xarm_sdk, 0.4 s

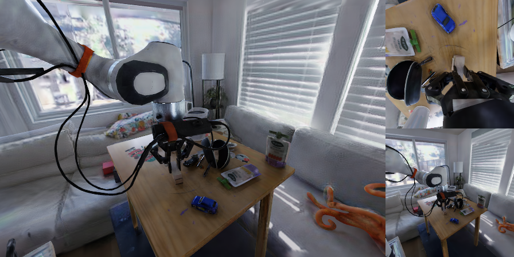R 454 -34 48, 1 -1 -100, -91 41 -1, 25. Camera 199 -385 355, 64 66 -38, 71 -70 -3
arm.set_servo_cartesian([453.6, -34.2, 47.8, -179.6, -0.2, -114.3])
arm.set_gripper_position(241)

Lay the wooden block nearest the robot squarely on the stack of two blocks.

arm.set_servo_cartesian([457.1, -36.3, 44.4, -179.9, -0.3, -114.5])
arm.set_gripper_position(0)
